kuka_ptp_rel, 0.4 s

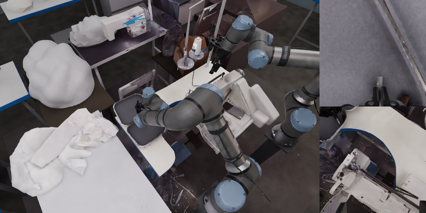R joints -56 -88 -98 -69 91 -1, 520 -111 448, 21 15 -97, 57 -82 -1, 87. L joints -84 -137 -91 -43 90 -53, 681 242 30, -1 1 -100, 85 -53 -1, 7. Camera 66 626 1201, 46 -35 -81, -62 -79 -1

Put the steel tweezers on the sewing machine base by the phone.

R: GRIP(87.2)
L: PTP_REL {A1 0.21, A2 1.92, A3 -0.22, A4 -1.69, A5 0.00, A6 0.21}
L: GRIP(0.0)
